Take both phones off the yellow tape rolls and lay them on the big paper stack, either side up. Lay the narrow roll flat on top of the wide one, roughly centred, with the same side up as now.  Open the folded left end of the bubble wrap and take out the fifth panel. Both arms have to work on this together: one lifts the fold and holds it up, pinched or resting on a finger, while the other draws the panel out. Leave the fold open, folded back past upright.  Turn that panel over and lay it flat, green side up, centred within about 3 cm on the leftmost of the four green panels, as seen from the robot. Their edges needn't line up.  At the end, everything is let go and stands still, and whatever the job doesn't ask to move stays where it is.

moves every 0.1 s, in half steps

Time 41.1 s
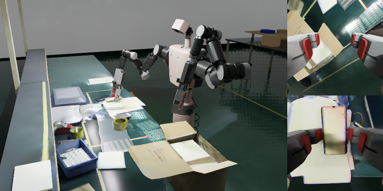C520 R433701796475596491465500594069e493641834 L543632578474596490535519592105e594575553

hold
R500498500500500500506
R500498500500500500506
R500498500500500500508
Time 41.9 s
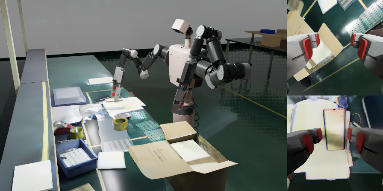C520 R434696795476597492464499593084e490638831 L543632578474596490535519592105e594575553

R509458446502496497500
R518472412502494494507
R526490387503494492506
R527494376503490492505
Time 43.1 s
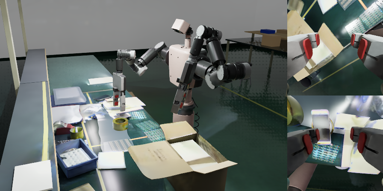C520 R451692724496600498450500587103e477617775 L543632578474596490535519592105e594575553

R521496422502496494500
R511498460
R503496490
hold
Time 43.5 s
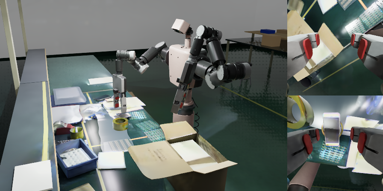C520 R453691716498600499449500586103e480611767 L543632578474596490535519592105e594575553

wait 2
R502520501
R503540502
R505546504
R505546504500502500500
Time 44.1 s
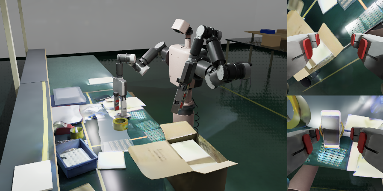C520 R453697716498600499448500586103e480615768 L543632578474596490535519592105e594575553

R503534502
R502524501
R500512500
hold
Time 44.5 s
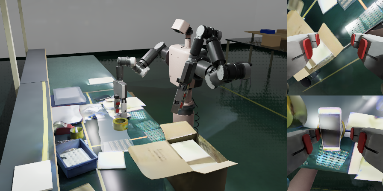C520 R454703717498600498449500586103e481619769 L543632578474596490535519592105e594575553

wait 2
R500502500
R502504501
hold
R500504500
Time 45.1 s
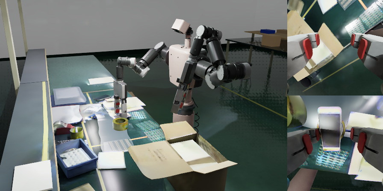C520 R454703717498600498449500586103e481619769 L543632578474596490535519592105e594575553

R500504500
R500504500
R500504500
R500504500
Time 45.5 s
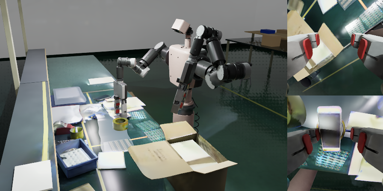C520 R454704717498600499449500586103e481620769 L543632578474596490535519592105e594575553

hold
hold
hold
R502498501
R502496501
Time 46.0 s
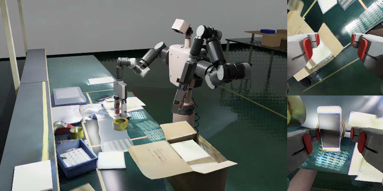C520 R454704717498600498449500586103e481620769 L543632578474596490535519592105e594575553

hold
hold
R499498502
R498496503
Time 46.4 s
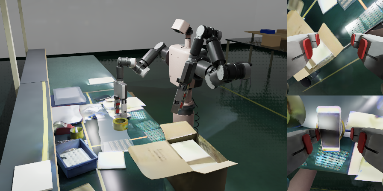C520 R454704717498600499449500586103e481620769 L543632578474596490535519592105e594575553

R494498511501500498491
R490498515501500498491
R489498520501500498495
R489498520500500497491
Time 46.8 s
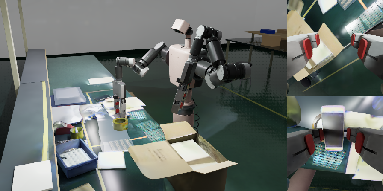C520 R452704721499600500449500586082e480619771 L543632578474596490535519592105e594575553

R490498515
R491500511501500498495
R495500506501500498494
hold
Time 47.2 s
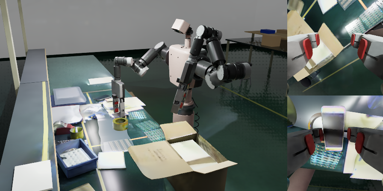C520 R451704723500600500450500586082e479619772 L543632578474596490535519592105e594575553

hold
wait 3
R492500494499502504500
R484500488498504506500
R491504493
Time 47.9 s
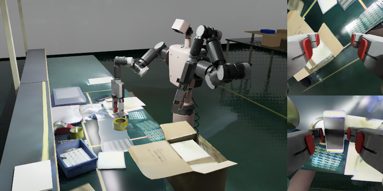C520 R449703721498600499451500587081e479619772 L543632578474596490535519592105e594575553

R500512500
R500512500
R500510500
R501506498500500500491
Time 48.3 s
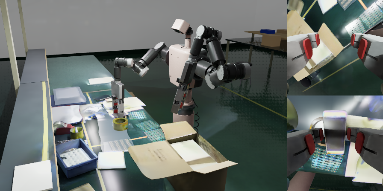C520 R449705721498600499451500587078e479620772 L543632578474596490535519592105e594575553

R502502497500500500491
R501500498500500500496
R501500498
hold
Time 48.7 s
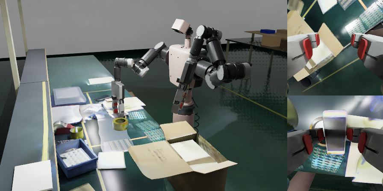C520 R449706721498600499451500587065e479620772 L543632578474596490535519592105e594575553

hold
hold
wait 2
R500500500500502500496
hold
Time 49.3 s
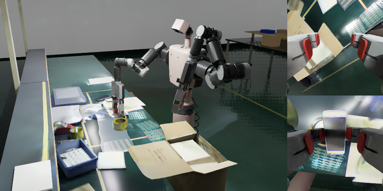C520 R449706721498600499451500587061e479620772 L543632578474596490535519592105e594575553

R500500500500500500505
hold
hold
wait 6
R500488500
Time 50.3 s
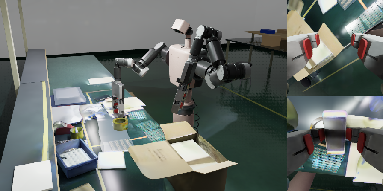C520 R449705721498600499451500587062e479620772 L543632578474596490535519592105e594575553

R500476500
R498472499
R498474499
R500484500
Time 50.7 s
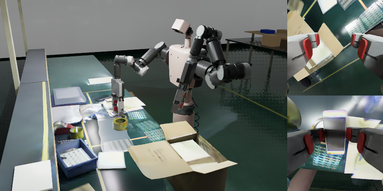C520 R449701721497600499451499587062e479617771 L543632578474596490535519592105e594575553

R500496500
hold
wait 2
R496490512
R494480523
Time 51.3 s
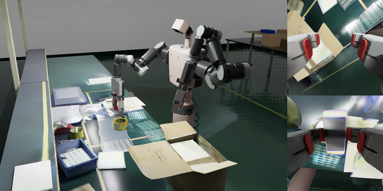C520 R449699723498600499451499587062e478617773 L543632578474596490535519592105e594575553

R490474541
R488472554500502500500
R482482575499508502500
R479492588499512502500
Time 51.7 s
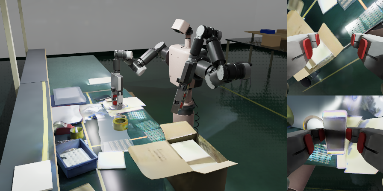C520 R445694736497600499454500589062e475619782 L543632578474596490535519592105e594575553

R477500599500512500500
R478500602500512500500
R478504598500512500500
R479508591500512500500
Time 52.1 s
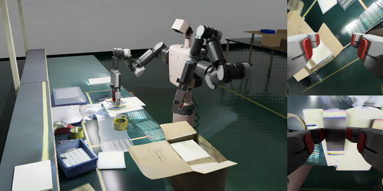C520 R441694757497600499463500593062e474624797 L543632578474596490535519592105e594575553

R483516576500508500500
R487524561
R491522544
R494518533
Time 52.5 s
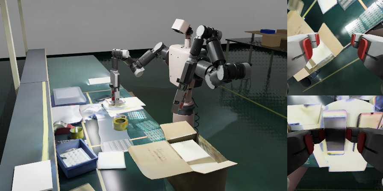C520 R438698769497600499465500594062e475628806 L543632578474596490535519592105e594575553

R496510518
R499504504
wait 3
R500502500
R500506500
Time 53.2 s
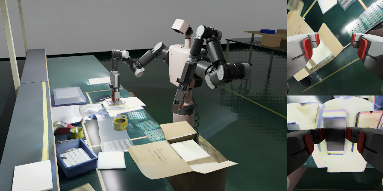C520 R438699770497600499465500594062e476628808 L543632578474596490535519592105e594575553

hold
R500502500
R500504500
R500506500
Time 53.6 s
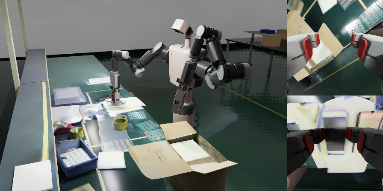C520 R438700770497600499465500594062e476629808 L543632578474596490535519592105e594575553

hold
R500502500
R500504500
R500504500
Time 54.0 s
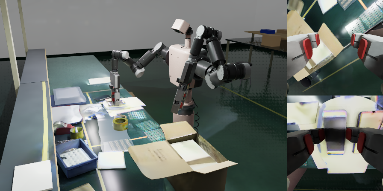C520 R438701770497600498465500594062e476629808 L543632578474596490535519592105e594575553

hold
R500504500
R500506500
R502504501
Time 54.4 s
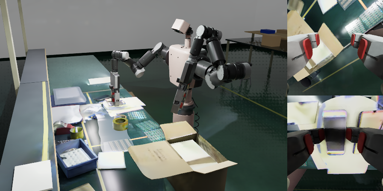C520 R438702770497600498465500594061e476630808 L543632578474596490535519592105e594575553

R500500500
hold
R501500498
R503498500
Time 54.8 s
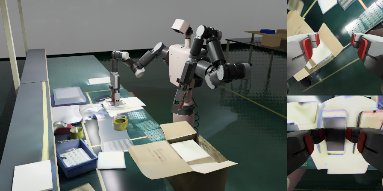C520 R438702770497600499465500594061e476630808 L543632578474596490535519592105e594575553

hold
hold
hold
R500498500500500500507
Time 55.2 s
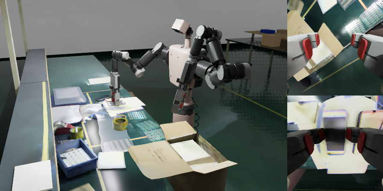C520 R438701770497600499465500594061e476630808 L543632578474596490535519592105e594575553

R500498500500500500507
R500498500500500500508
R500494500500500500507
R500476497500500500507
